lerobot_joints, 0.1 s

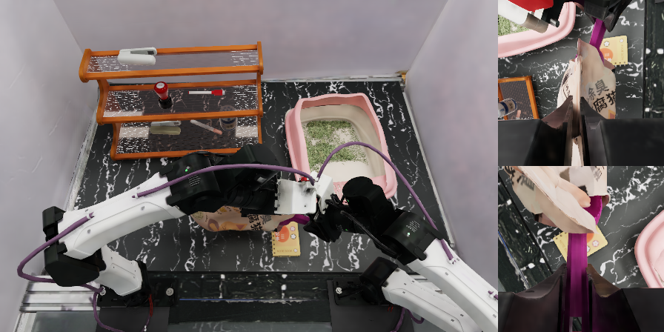R joints 42 37 39 -42 -17 -7, 130 -129 168, 37 70 -62, 86 -51 -6, 21. L joints -70 86 97 -59 0 31, 140 -31 280, 23 -63 -74, -94 6 -35, 6. Camera -166 10 934, 51 1 -86, 0 -100 -1
{"right_j1.pos": 42.3, "right_j2.pos": 37.4, "right_j3.pos": 39.5, "right_j4.pos": -42.0, "right_j5.pos": -16.6, "right_j6.pos": -6.5, "right_grip.pos": 24, "left_j1.pos": -69.9, "left_j2.pos": 85.7, "left_j3.pos": 97.0, "left_j4.pos": -59.4, "left_j5.pos": 0.1, "left_j6.pos": 31.2, "left_grip.pos": 7}

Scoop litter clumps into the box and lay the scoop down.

{"right_j1.pos": 37.4, "right_j2.pos": 35.4, "right_j3.pos": 36.6, "right_j4.pos": -38.1, "right_j5.pos": -25.5, "right_j6.pos": -10.6, "right_grip.pos": 0, "left_j1.pos": -69.8, "left_j2.pos": 85.9, "left_j3.pos": 97.2, "left_j4.pos": -61.5, "left_j5.pos": 0.1, "left_j6.pos": 31.2, "left_grip.pos": 0}
